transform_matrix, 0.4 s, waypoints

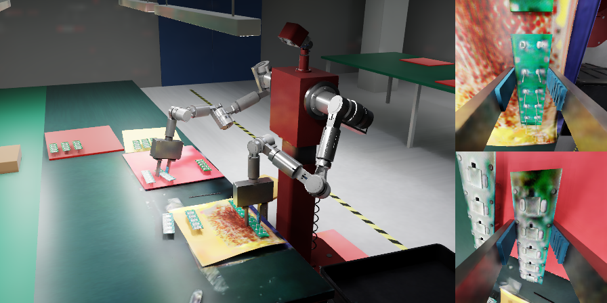R 570 -266 34, 25 8 -97, -93 -28 -26, 40. L 343 287 26, -1 -1 -100, -100 0 1, 40. Camera 952 1678 860, -32 -88 -34, -94 34 0
right matrix: 0.285 -0.926 0.247 0.570 -0.958 -0.275 0.075 -0.266 -0.002 -0.258 -0.966 0.034; gripper: 0.040
left matrix: -0.003 -1.000 -0.007 0.343 -1.000 0.004 -0.006 0.287 0.006 0.007 -1.000 0.026; gripper: 0.040

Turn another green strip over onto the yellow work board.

right matrix: 0.286 -0.926 0.247 0.570 -0.958 -0.276 0.075 -0.265 -0.002 -0.258 -0.966 0.033; gripper: 0.031
left matrix: 0.002 -1.000 -0.008 0.342 -1.000 -0.002 0.000 0.290 0.000 0.008 -1.000 0.026; gripper: 0.057
